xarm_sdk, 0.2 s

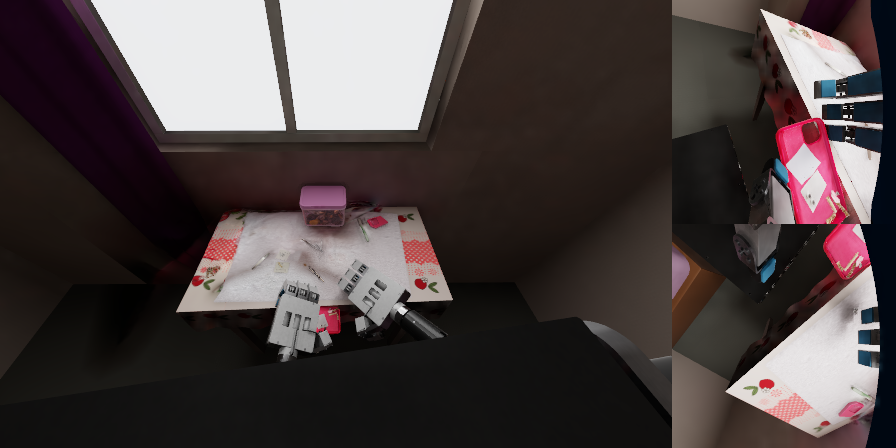R 351 -147 46, -3 -45 -89, -100 -2 5, 141, tips -103 -34 149, -165 -202 125, -134 -217 126, -104 -235 124. L 362 64 16, 14 37 -92, 95 21 23, 63, tips -101 51 143, -115 141 143, -85 152 141, -46 146 129. Base. Head -8 49. Camera 128 -9 707, 65 -9 -75, -14 -99 0
right.set_servo_cartesian([350.6, -147.4, 46.3, 176.8, -26.6, -87.3])
right.set_gripper_position(845)
right.move_thumb(-103.2, -34.0, 149.4)
right.move_index(-165.4, -202.3, 125.3)
right.move_middle(-133.6, -217.3, 126.0)
right.move_ring(-104.2, -235.2, 123.8)
left.set_servo_cartesian([362.3, 64.0, 15.7, 165.9, -18.5, 107.0])
left.set_gripper_position(369)
left.move_thumb(-101.1, 50.7, 143.1)
left.move_index(-115.4, 141.1, 143.2)
left.move_middle(-84.6, 151.7, 140.8)
left.move_ring(-46.1, 146.4, 129.4)
base.move(0.0, 0.0, 0.0)
head.move(-8.3, 48.7)

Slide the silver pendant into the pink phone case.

right.set_servo_cartesian([349.5, -146.7, 44.6, 176.9, -26.6, -87.6])
right.set_gripper_position(847)
right.move_thumb(-103.4, -34.3, 149.3)
right.move_index(-166.0, -203.1, 124.6)
right.move_middle(-133.4, -217.1, 126.1)
right.move_ring(-104.1, -234.9, 124.0)
left.set_gripper_position(353)
left.move_thumb(-101.4, 50.7, 143.1)
left.move_index(-115.7, 141.5, 143.3)
left.move_middle(-84.9, 152.0, 140.8)
left.move_ring(-46.1, 146.3, 129.4)
head.move(-8.2, 48.7)
